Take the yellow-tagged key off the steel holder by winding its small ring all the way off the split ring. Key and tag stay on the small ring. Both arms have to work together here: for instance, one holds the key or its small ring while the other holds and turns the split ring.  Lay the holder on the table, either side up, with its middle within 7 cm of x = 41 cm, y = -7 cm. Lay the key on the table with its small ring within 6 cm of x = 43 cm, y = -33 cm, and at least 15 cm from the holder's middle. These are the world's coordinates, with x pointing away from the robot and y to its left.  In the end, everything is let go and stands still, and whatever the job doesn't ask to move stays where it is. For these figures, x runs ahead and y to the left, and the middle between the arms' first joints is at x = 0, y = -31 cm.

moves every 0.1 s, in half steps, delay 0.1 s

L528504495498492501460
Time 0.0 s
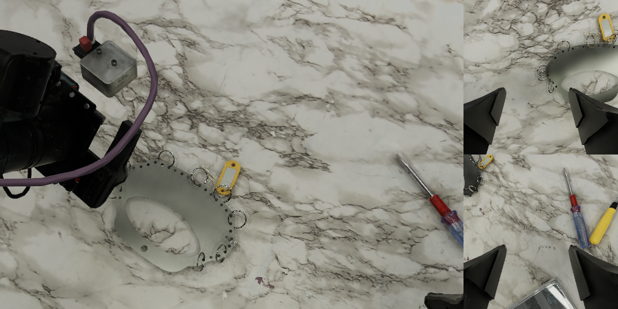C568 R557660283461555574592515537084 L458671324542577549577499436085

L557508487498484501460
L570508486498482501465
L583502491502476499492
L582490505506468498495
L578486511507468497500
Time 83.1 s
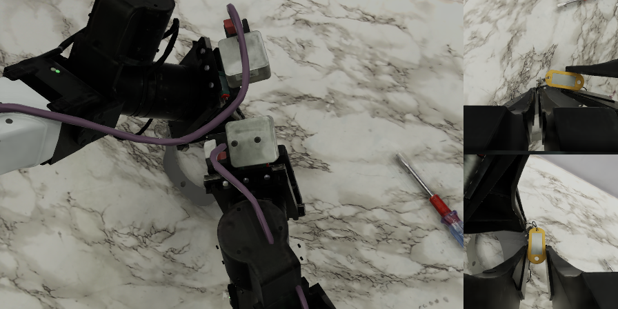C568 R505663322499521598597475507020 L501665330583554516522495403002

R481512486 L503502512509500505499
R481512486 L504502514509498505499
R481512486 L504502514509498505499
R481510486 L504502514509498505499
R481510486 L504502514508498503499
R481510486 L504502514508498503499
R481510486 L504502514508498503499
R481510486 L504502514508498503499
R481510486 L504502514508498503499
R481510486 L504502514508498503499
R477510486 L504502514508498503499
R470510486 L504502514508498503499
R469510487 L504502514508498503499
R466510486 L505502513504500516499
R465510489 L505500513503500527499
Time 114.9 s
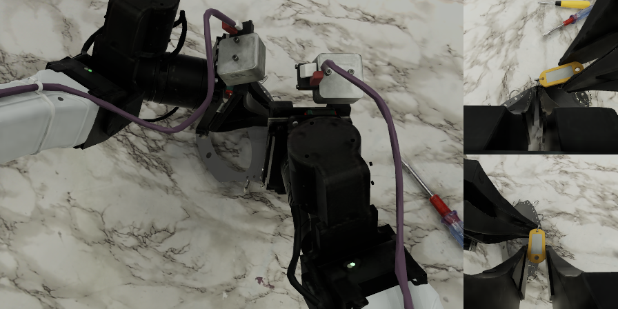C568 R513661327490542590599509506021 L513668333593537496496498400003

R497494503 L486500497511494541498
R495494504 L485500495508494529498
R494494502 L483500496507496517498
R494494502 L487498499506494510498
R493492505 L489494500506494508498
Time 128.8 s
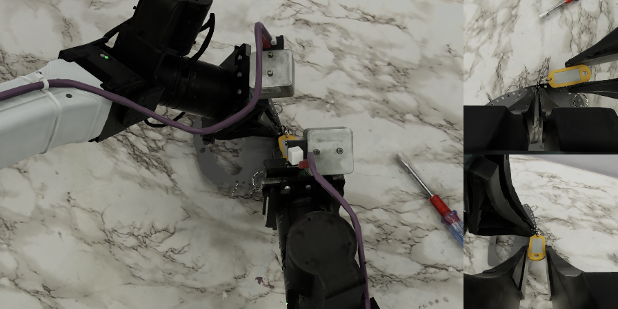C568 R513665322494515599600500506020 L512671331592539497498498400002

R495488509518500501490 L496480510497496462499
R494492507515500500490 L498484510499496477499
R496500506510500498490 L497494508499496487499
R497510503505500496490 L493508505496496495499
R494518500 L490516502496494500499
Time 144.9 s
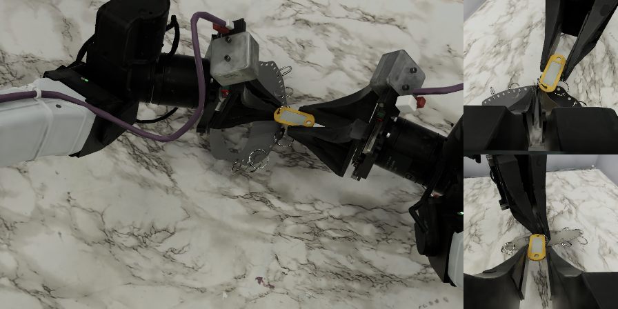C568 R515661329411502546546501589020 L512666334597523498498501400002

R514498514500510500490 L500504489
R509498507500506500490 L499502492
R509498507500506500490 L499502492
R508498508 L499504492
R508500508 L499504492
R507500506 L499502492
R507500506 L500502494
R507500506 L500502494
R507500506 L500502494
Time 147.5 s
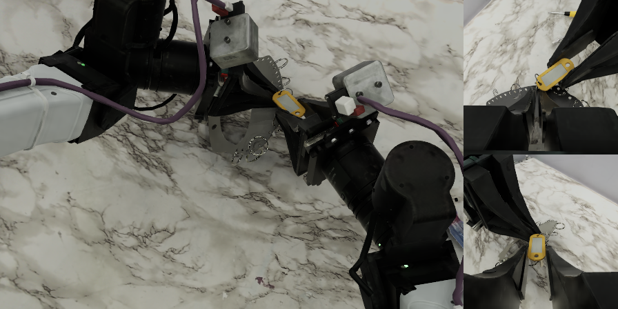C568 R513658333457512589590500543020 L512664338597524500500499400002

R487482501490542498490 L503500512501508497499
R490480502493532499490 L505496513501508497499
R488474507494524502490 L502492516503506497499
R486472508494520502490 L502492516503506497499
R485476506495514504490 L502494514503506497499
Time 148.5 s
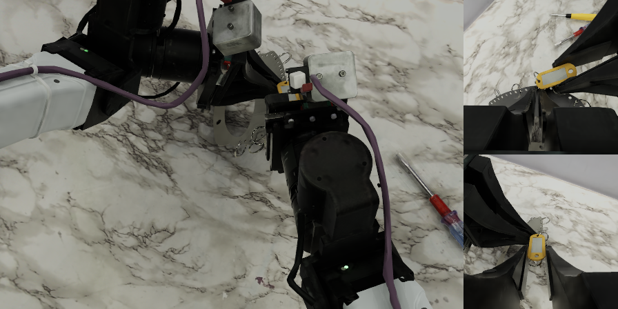C568 R513657335488520597599498513020 L512663340597524498498499400002

R482484499502490506490 L498504510
R482482499504490505490 L498500510
R482482499504490505490 L498500510
R482482499504490505490 L498500510
R484484498504490505490 L499500509
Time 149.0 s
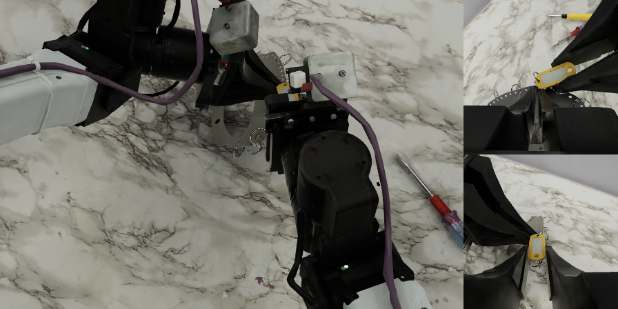C568 R513657335487520597599498514020 L512663340597522495495498400002

R485484500503492503490 L499500509
R487484499503494503490 L501502508
R487484499503494503490 L501502508
R487486499503496503490 L501502508
R487486499 L501502508
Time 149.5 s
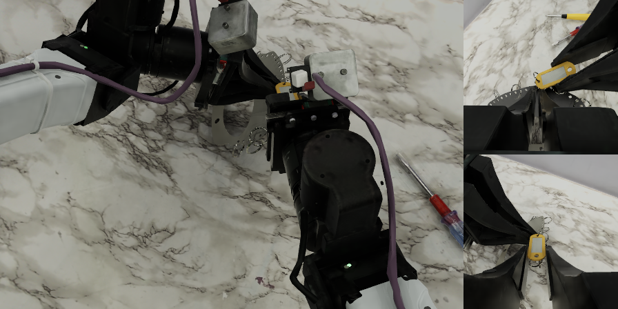C568 R512657335485520597599499515020 L512663340597522495495499400002

R488486498 L501502508
R488488498 L500502506
R488490498 L500504506
R488492498 L500504504
R493494499 L500506504
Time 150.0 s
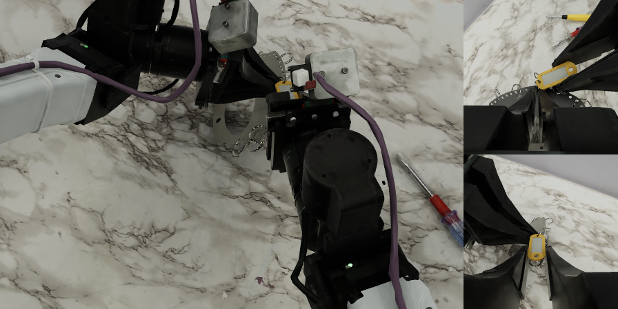C568 R512656335485520597599499516020 L512662340597522495495499400002

R496494500 L500504504
R496494500 L500504504
R496494500 L500504504
R496496500 L499504503
R496496500 L499504503
R496496500
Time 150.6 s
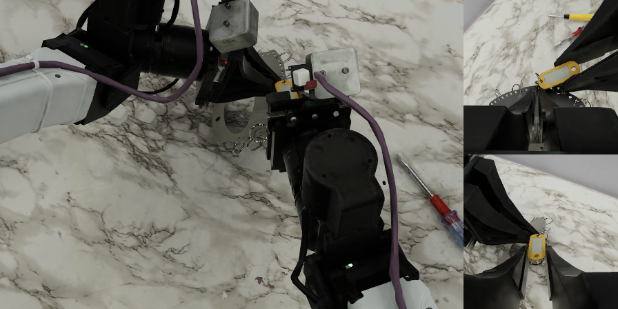C568 R512656335485520597599500516020 L512663341597522496496499400002

R498496501
R498496501
R498496501
hold
hold
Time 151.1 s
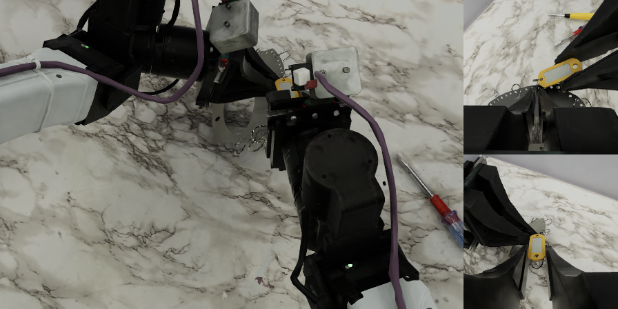C568 R512655335485519597599500515020 L512663341597523496496499400002

hold
hold
hold
hold
hold
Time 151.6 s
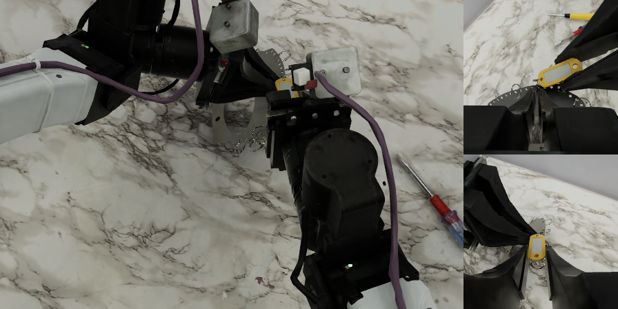C568 R512655335485519597599500515020 L512663341597523496496499400002

hold
R502500504499496498490 L503498503500496500499
R506500510 L508498508500494500499
R513498516499492498490 L512498514501488502499
R518498523499490498490 L518498518500484504499
R522498528499490498490 L524500522500480511499
R522498532502488499490 L527500528500476515499
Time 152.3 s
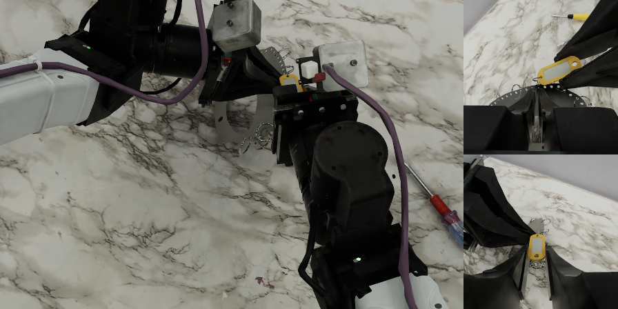C568 R515654337483519597599501517020 L514662342597523500500502400002

R524502536501490497490 L527504528497474523499
R522512536501488497490 L522514528493472529499
R519520535498486496490 L517524525489470537499
R518528532497486497490 L514532522490472539499
R512534523494488496490 L506540515489478535499
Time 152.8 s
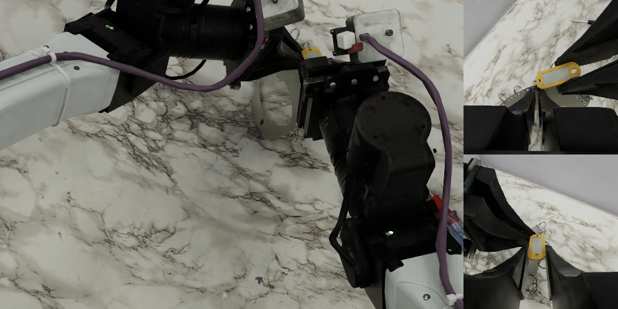C568 R521649343480516597598501520020 L521657349593534515514506401002

R506538519494488496490 L502544510489482535499
R502538516494490496490 L497546508488484533499
R504534520494492496490 L499542507490484532499
R502532516494492496490 L497540503490486528499
R502530516495492498490 L497540503491486530499
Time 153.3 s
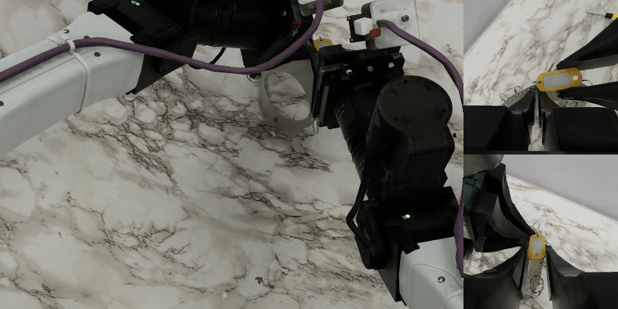C568 R524650346479517596598501521020 L523658351587545520520506402002

R504530516497492497490 L499538503491486530499
R504530516497492497490 L499536503492488527499
R498530512497492497490 L494536500492490523499
R493528509497492497490 L490536498492494518499
R492526508497492497490 L490534496493496514499
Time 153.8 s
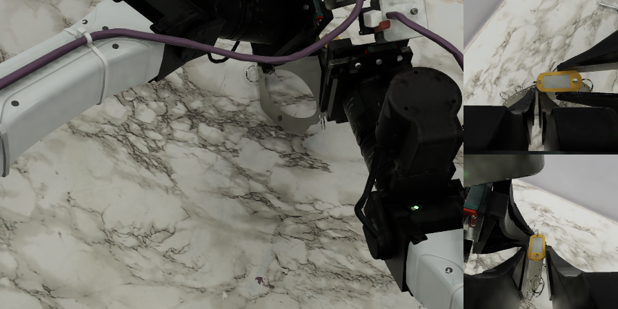C568 R525650347479518596598501521020 L524658352581553523524506403002

R492526508497492497490 L492534497494496511499
R492526508498494496490 L492532497496496510499
R494524507499494498490 L494530496495496509499
R497518503 L496526495495498509499
R501506502 L500514496
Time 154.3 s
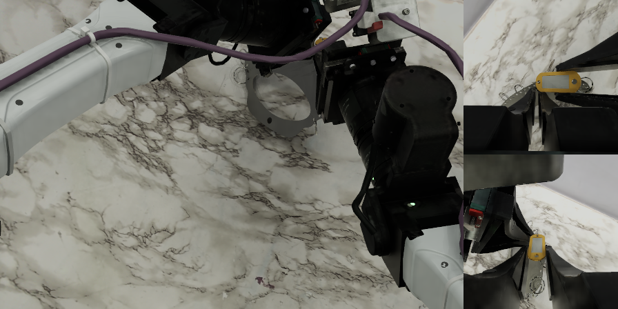C568 R524654347476520595597500524020 L522662352578558524526505404002

R501496502 L503502497
R503488501 L504494498
R503488501 L504494498
R503488501 L504494498
R503490501 L503496497
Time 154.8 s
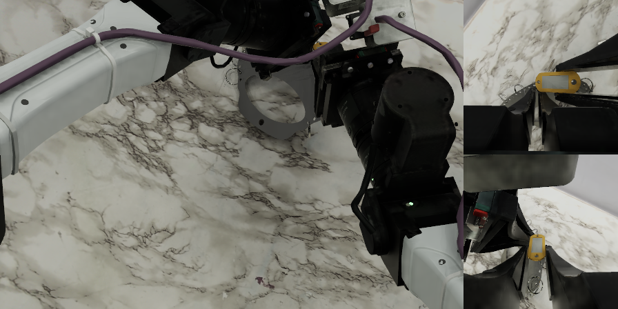C568 R524654348476520595597500525020 L522663352577559525527506404002

R502492499 L503498497
R502494499 L503500497
R502494499 L503498497
R502494499 L503500497
R502494499 L500500496
R502496499 L500502496
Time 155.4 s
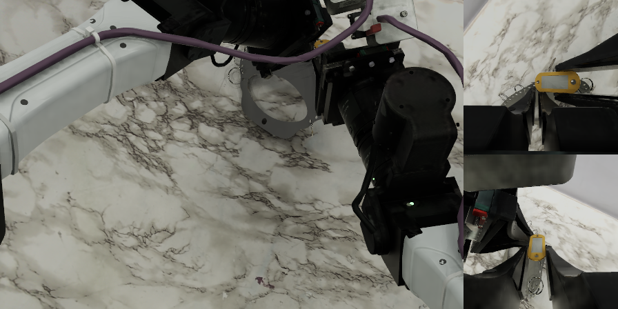C568 R524654348476519595597500525020 L523662352577559525527506404002

L500502496
L500502496
L500502496
L500502496
L500502496
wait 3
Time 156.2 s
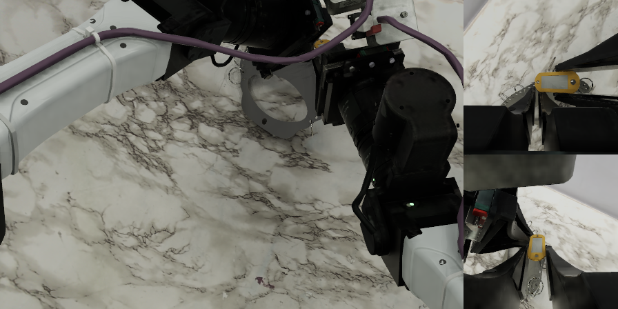C568 R524654348476519595597500525020 L523662352577558525526506404002

hold
hold
hold
R500496500
R500496500
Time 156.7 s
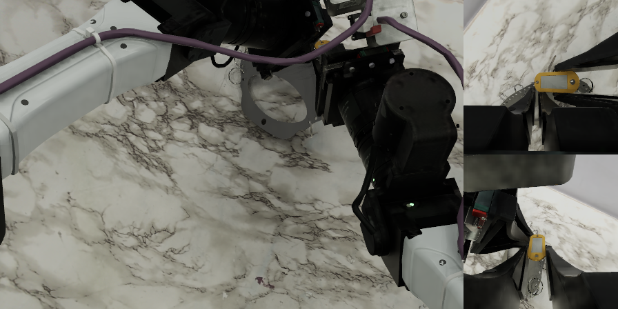C568 R524654348476519595597500524020 L523663352578558524526505404002

R500496500
R500494500
R500492500
R500490500 L499500498500500500514
R500490500 L499500498500500500512
R499490498 L492498497502502484510
R500510496491500499490 L489478509509504464500
R498526494487500499490 L488470512512506450500
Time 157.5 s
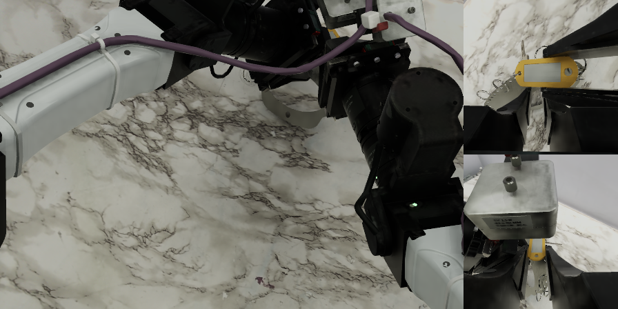C568 R525648349477512596597499524020 L520671347577561519524500403013

R497536493484500498490 L497438525520504438500
R498536494484500498490 L512410534529506429500
R500536494484500498490 L518398538533506423500
R500536494484500498490 L521390541534504421500
R500536494484500498490 L518386544536504420500
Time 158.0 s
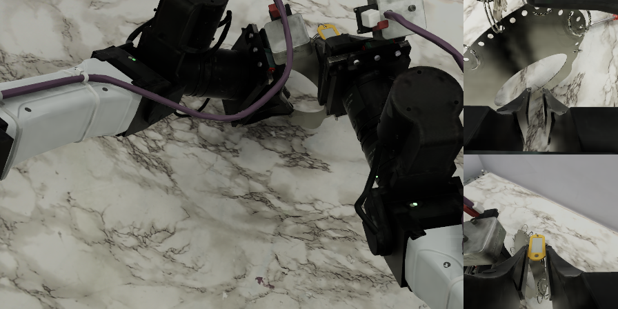C568 R524648349476513596597499524020 L518676344592535516520490403013

R500536494487500499490 L513396547532502422500
R500532494488500498490 L506416541529502425500
R500528496491500499490 L500434532526502426500
R500522496494500500490 L496434526525502429500
R499516498 L494422526526500442500
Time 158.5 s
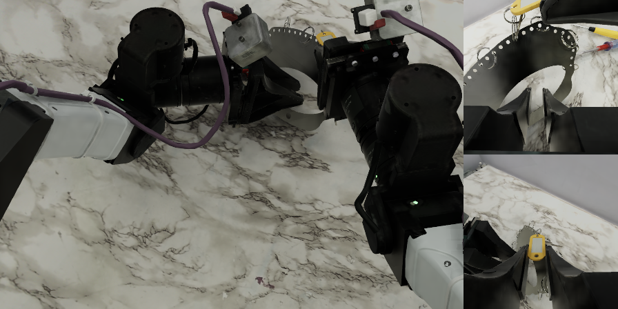C568 R524651348476518595597500524020 L520677346599502514515487402013

R499512498 L491414525525498457500
R500512500 L490406528526496468500
R500512500 L491412530524494475500
R500510500 L490428532520492481500
R500510500 L488436533519490483500
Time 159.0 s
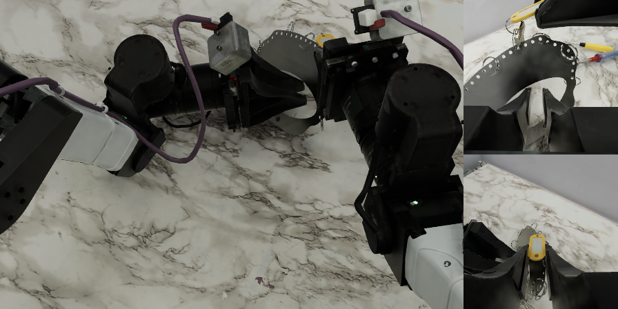C568 R524651348476518595597500524020 L520673345599491512511489401013

R500510500 L490442532518492486500
R500510500 L495450524514492488500
R500510500 L500464515510494492500
R500510500 L502480506505496496500
R500510500 L500488504
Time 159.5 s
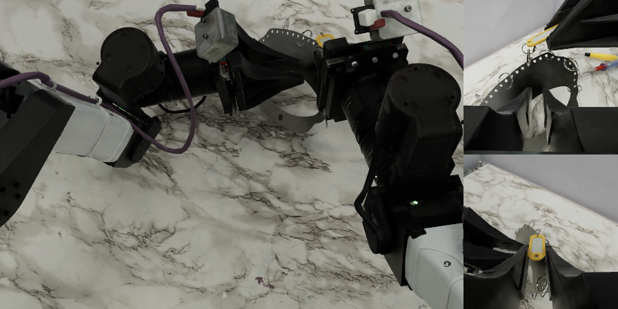C568 R524651348476518595597500524020 L519667349598485514514496401013

R500510500 L501492502
R500510500 L501492502
R500510500 L500494500
R500508500 L500494500
R500504500
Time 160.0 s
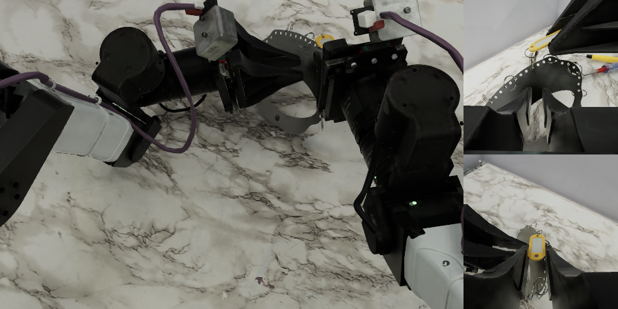C568 R524652348476518595597500524020 L519665349597484515515496401013

hold
L500506500
L500508500
L500508500
L500508500
L500506500
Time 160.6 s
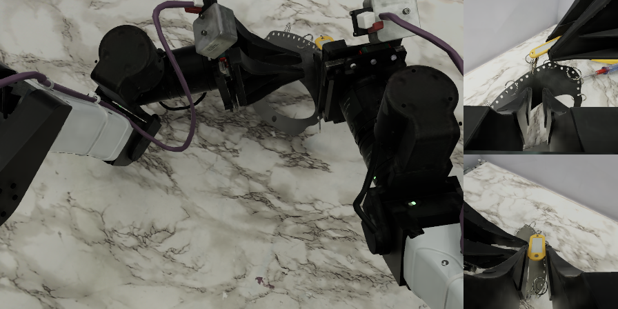C568 R524652348476518595597500524020 L519665349597484515515496401013

L500506500
L499504498
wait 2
L503496503501502502500
L507488506500504504500
L512480508500506504500
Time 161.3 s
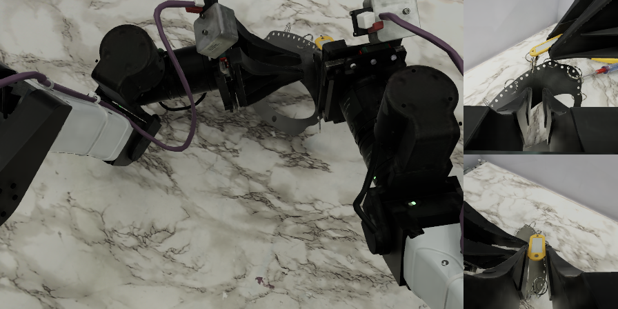C568 R524652348476518595597500524020 L519666350598485516515495401013

L515472509502508506500
L518474506502508504500
L518482501502508504500
L519490499502506504500
L514496496
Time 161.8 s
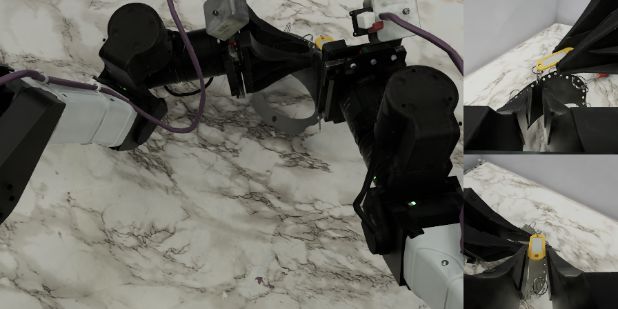C568 R524652348476518595597500524020 L521662353598487514513495401013

L510498494
L509498490
L509496490
L509494490
L509494490504506498500
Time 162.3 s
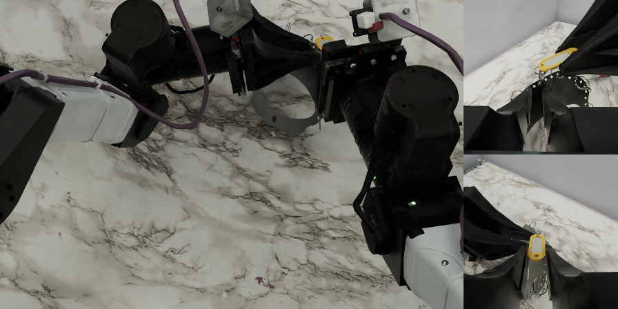C568 R524652348476518595597500524020 L521663353598488514514495401013

L509494490
L508494492
L504498494
hold
hold
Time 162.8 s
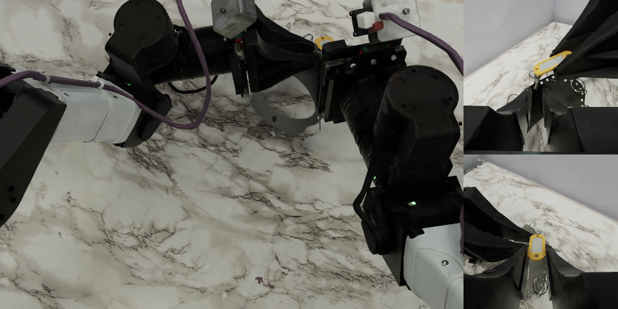C568 R524652348476518595597500524020 L523662351599488511511496401013

hold
hold
hold
hold
hold
L501504502
